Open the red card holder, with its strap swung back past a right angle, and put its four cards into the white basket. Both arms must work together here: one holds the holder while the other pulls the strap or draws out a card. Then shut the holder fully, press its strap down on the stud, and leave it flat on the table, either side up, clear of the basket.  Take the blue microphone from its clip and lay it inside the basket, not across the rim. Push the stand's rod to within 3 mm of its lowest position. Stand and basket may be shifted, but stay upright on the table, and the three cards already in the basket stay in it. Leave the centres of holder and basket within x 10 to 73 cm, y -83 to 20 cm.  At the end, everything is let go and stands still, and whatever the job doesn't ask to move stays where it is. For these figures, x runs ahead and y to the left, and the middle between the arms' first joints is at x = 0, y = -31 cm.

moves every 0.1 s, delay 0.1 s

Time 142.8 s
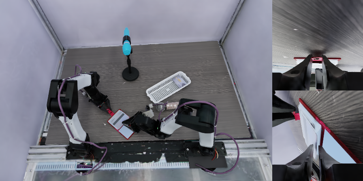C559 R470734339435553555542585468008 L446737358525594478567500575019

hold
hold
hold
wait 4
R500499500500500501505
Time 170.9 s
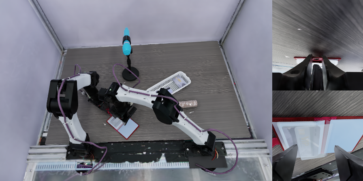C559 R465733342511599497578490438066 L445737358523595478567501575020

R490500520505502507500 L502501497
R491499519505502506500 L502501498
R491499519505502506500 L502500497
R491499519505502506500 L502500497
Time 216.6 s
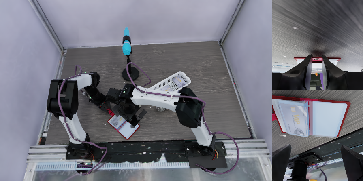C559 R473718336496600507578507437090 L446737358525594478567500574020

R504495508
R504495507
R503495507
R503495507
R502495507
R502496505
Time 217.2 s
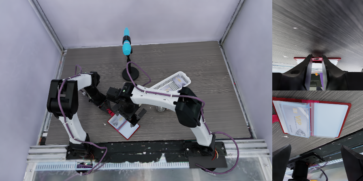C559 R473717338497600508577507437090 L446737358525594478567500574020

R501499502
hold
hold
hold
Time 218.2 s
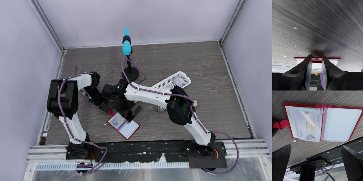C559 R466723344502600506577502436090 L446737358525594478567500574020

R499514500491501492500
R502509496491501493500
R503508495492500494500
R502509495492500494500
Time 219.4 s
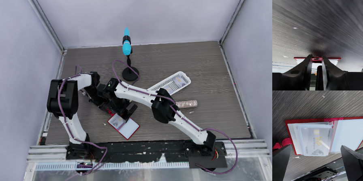C559 R465731346513599497576488436090 L446737358525594478567500574020

R503504495496501499500
R502503495496501500500
R502503496497501500500
R502503496
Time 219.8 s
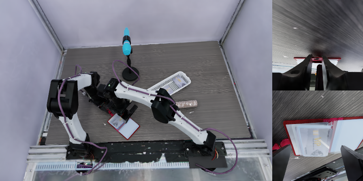C559 R465732346514599495575486435090 L446737358525594478567500574020

hold
R498498500
R498497501
R498497501
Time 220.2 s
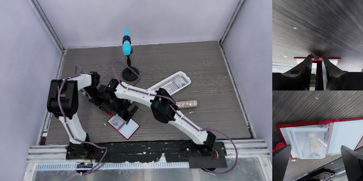C559 R466733345515599493575484436090 L446737358525594478567500574020

R498496501
R498496501
R499496501
R499496501
R499496501
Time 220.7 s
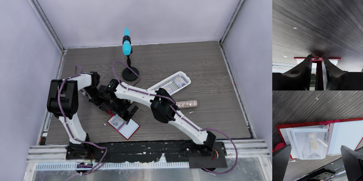C559 R466733345514599493575484436090 L446737358525594478567500574020

R500496500
R499496501
R499496501
R499496501
R499496501
R499496501
R499497501
R499497501
R499498501
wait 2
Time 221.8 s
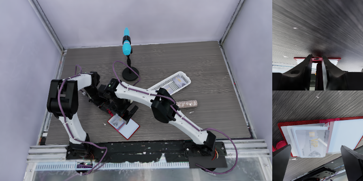C559 R466732345514599493575485435090 L446737358525594478567500574020

hold
R501502499500498499500
R501504498
R501506498500497499500
R501507498500497500500
R502509497500497499500
R502510497500497499500
R501507498
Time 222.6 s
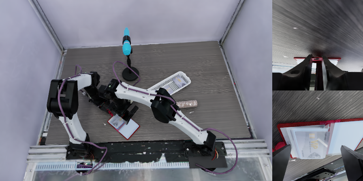C559 R466733345514599493576485436090 L446737358525594478567500574020

R501505498
R502504497
R503504497
R503504497
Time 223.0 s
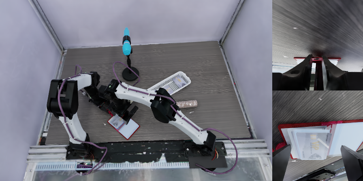C559 R466734345513599494576486437090 L446737358525594478567500574020

R502502497
hold
hold
R501498500
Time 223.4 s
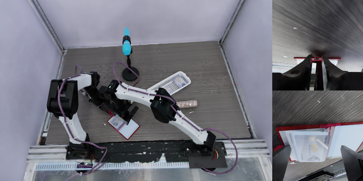C559 R466735345514599494577485437090 L446737358525594478567500574020

R501496500
R500495500
R499493500
R498493501
R499493501
R499494500
R500496500
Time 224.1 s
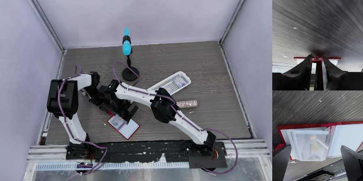C559 R466734345513599494577486438090 L446737358525594478567500574020

R500496499
R500496500500501500491
R500496499500500500491
R500497500500500500493
R500497500
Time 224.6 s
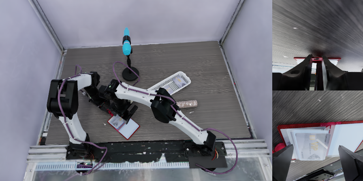C559 R466733345514599494577486438081 L446737358525594478567500574020

hold
hold
hold
hold
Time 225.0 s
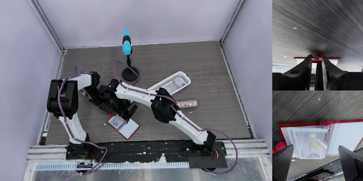C559 R466733345514599494577486438081 L446737358525594478567500574020

R500502500
R500504500
R500505500
R500507500
R500507500
R500506500
R499506500
R499505500
R500505500
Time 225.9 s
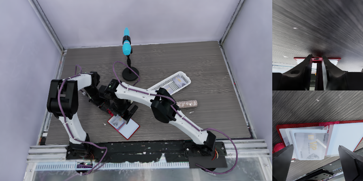C559 R466733345514599494577485438081 L446737358525594478567500574020

R500504500
R500502500
R500502500
R500502500
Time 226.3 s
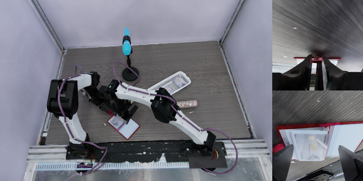C559 R466734345514599494577486438081 L446737358525594478567500574020

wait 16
R500501500499500500493
R500501500500500500493
R499501500500500500495
hold
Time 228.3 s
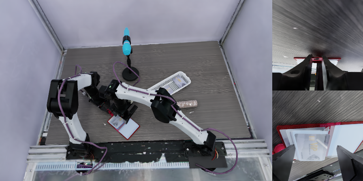C559 R466734345514599494577486438075 L446737358525594478567500574020

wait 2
R500502500499501499494
R500502500499501499494
R500502500499500499495
R503502498
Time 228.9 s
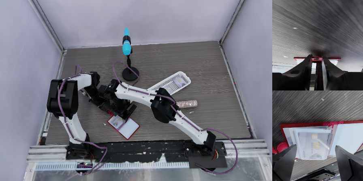C559 R465734345512599495577487438069 L446737358525594478567500574020

R503501498
R503500497
R503500498499500499493
R502500498499500499493
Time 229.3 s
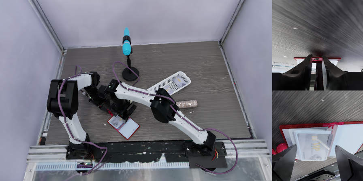C559 R465734345513599495577486438067 L446737358525594478567500574020

R502500499499500499495
R502500498
hold
hold
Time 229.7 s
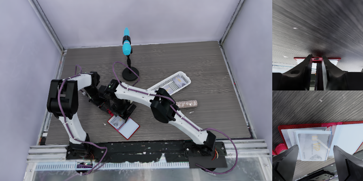C559 R466734345514599494577486438062 L446737358525594478567500574020

R500501499500500500495
R501501499500500500495
hold
hold
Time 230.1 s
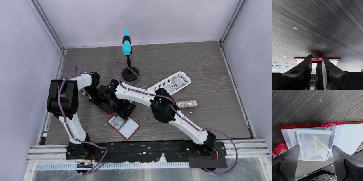C559 R466734345514599494577486438058 L446737358525594478567500574020

hold
hold
hold
hold
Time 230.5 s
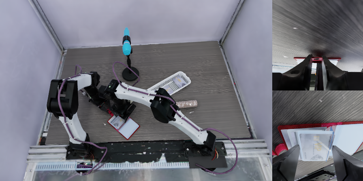C559 R466734345514599494577486438058 L446737358525594478567500574020

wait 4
R501500500500500500508
R501499500500500500508
R500498500500500500515
R499497501501500501510
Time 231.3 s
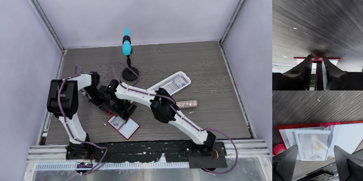C559 R466734345514599493577485438067 L446737358524594478567500574020

R498497502501500501513
R497497503502500501507
R497491504504500503505
R496485505506500506500
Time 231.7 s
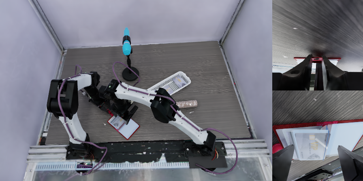C559 R467734344515599492576483438079 L446737358524594478567500574020

R497477507510500511500
R498468508513500516500
R498466508516500520485
R494464509519500524485
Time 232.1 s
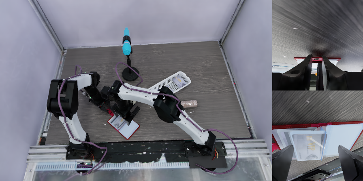C559 R470731343508600496577491437077 L446737358525594478567500574020

R494468508519500524477
R493475507519500524488
R491480506520500525482
R489483506521501527490
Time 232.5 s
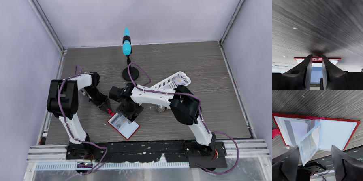C559 R475728341493599508578510438052 L446737358525594478567500574020

R482479508523501530484
R477474510525501533491
R474473511525502534487
R474473510525502534493
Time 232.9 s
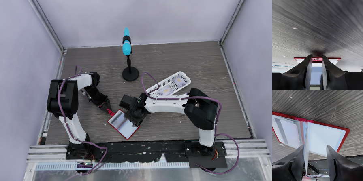C559 R479730337476595522575532443035 L446737358525594478567500574020

R474472510524503534489
R473470510524503534494
R473468511524503534490
R473465510524503534494
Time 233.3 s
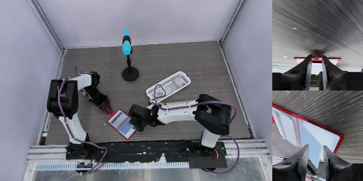C559 R480732334459584536568554451024 L446737358525594478567500574020

R475467510522503533491
R477468509521503532495
R478475511517503527500
R478481513515503522500
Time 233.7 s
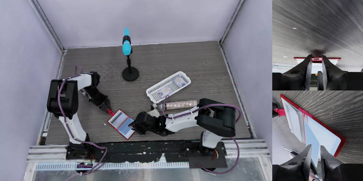C559 R479732333444568547555573459015 L446737358525594478567500574020

R478487514512503518500
R481493513510502515500
R486496510508502511500
R490499508507501507500
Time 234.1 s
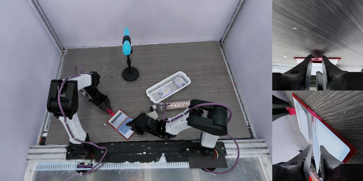C559 R475732335436557552544582464014 L446737358525594478567500574020

R494499507505501504500
R497500505504501502500
R499500505504501501500
R499500504504501500500
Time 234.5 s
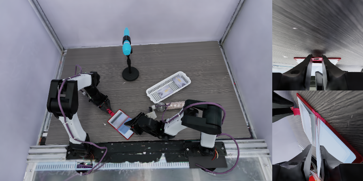C559 R473732336434554553541584465014 L446737358525594478567500574020

R499500504504501500500
R499500504503501500500
R500500504503501500500
R500500503
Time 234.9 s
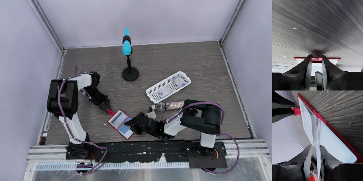C559 R473732336434553553540585466014 L446737358525594478567500574020

R501500502
R501500502
hold
hold
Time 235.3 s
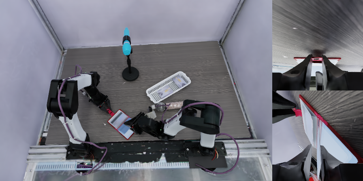C559 R473732337434552555540585467014 L446737358525594478567500574020

hold
R502497498497500496500
R504495497493500492500
R504492496490500488500
R505491496487500485500
R502489495485499485500
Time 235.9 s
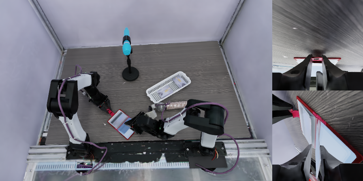C559 R474732337441561553549579464014 L446737358525594478567500574020

R500487496483500486500
R498484498481500486500
R497483499480501486500
R496481500479501486500
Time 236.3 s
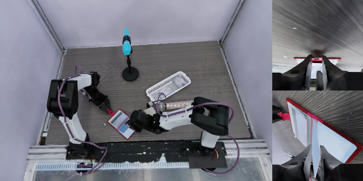C559 R474731337453576544563564456014 L446737358525594478567500574020

R496484500479501484500
R499491499477501482500
R501494497477502481500
R502493497476502480500
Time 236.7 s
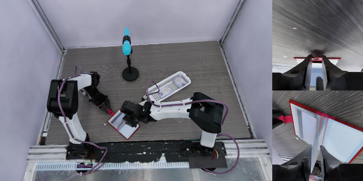C559 R471727340468589532572545447014 L446737358525594478567500574020

R502491498477502480500
R502490498477503480500
R503489498477503481500
R502488499480503483511
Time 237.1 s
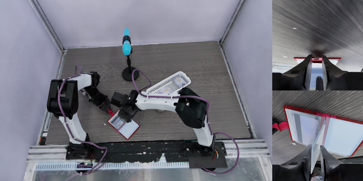C559 R469727342487598517578520440014 L446737358525594478567500574020

R500488501482502484511
R497487503487502488523
R493487504490502491515
R494489504492502494522
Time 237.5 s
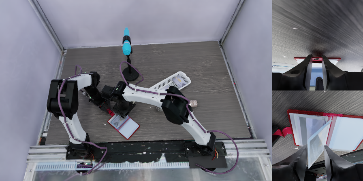C559 R465727345501600507579504439039 L446737358525594478567500574020

R492488506494502496512
R493490507495503497512
R493491507495503499500
R495493506496503499505
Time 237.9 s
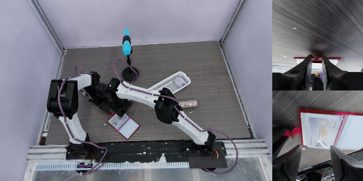C559 R460727348504600506579500439053 L446737358525594478567500574020

R496493505496503500500
R498491504496503501500
R500490502496503501500
R502489500497503501500
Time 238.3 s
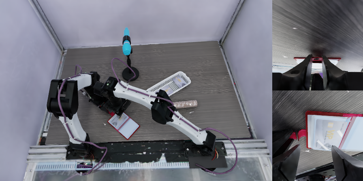C559 R459728350506600505579498439056 L446737358525594478567500574020

R501488500497503502500
R500489499497503502500
R500489500497503502500
R499490500498503503500
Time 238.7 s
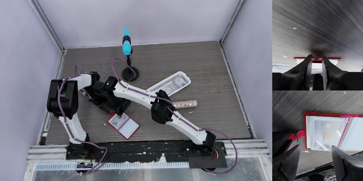C559 R459727350506600504579498439056 L446737358525594478567500574020

R499494500498503502500
R500498498
R499496498
R499497499
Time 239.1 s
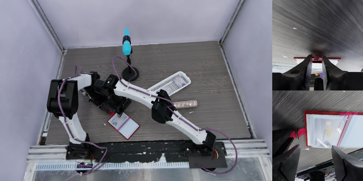C559 R459726350505600502578497438056 L446737358525594478567500574020

R499497499
R500497500
R500497500
R500497500
